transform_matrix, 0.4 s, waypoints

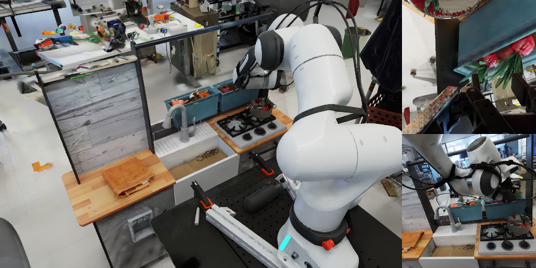R 757 -421 344, 57 -36 -73, 61 79 9, 44. Camera -240 464 1072, 66 -39 -64, -51 -86 0
matrix: -0.549 0.608 0.574 0.757 0.496 0.789 -0.361 -0.421 -0.673 0.086 -0.735 0.344; gripper: 0.044

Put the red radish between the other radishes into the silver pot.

matrix: -0.255 0.737 0.626 0.779 0.774 0.543 -0.324 -0.401 -0.579 0.402 -0.709 0.350
